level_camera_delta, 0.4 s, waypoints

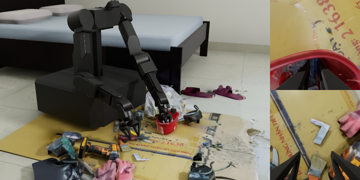R -5 792 1448, 32 89 -33, -72 0 -69, 59. L 199 854 1676, 22 88 -42, -81 -7 -58, 17. Camera 898, 0 34 94, 100 0 0

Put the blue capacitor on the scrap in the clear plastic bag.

R500500500500500500501 L497494501501500500494
